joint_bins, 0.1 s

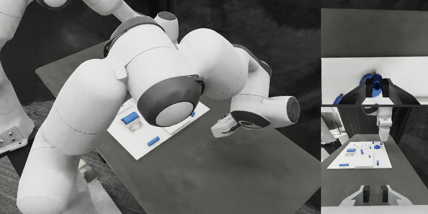R joints -39 31 25 -114 36 122 -88, 559 -299 133, -1 71 -70, 100 2 0, 20. L joints -13 38 -3 -106 3 144 26, 615 70 67, 0 0 -100, 2 -100 0, 14. Camera -78 -716 922, 45 54 -71, 76 -64 0

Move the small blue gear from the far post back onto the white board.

128 128 128 128 128 128 128 65 121 127 128 126 128 129 121 0
